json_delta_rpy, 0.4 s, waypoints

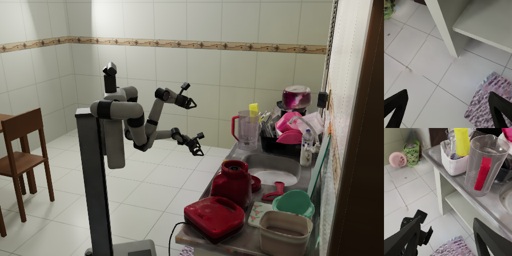R 490 109 300, 85 34 -41, 38 -93 1, 58. L 592 286 -86, 75 15 -65, 0 -97 -23, 89. Base. Camera 58 -1775 857, 21 92 -34, 97 -22 0

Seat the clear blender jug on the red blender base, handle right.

{"right": {"position": {"x": 0.0, "y": 0.1, "z": 0.2}, "grip": 0.65}, "left": {"position": {"x": 0.0, "y": 0.1, "z": 0.0}}, "base": {"forward": 6.6, "left": -10.4, "turn_left": 1.3}}
